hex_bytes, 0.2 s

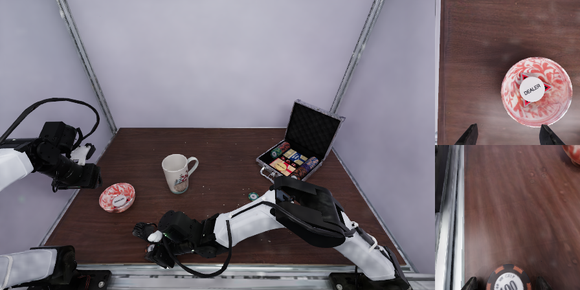R -198 639 281, -78 61 14, 19 1 98, 54. L -400 501 420, -1 91 41, 100 0 3, 57. Camera 652, 0 63 77, 100 0 0

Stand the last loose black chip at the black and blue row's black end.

7F67FF8088008008006D680080080080080080067E
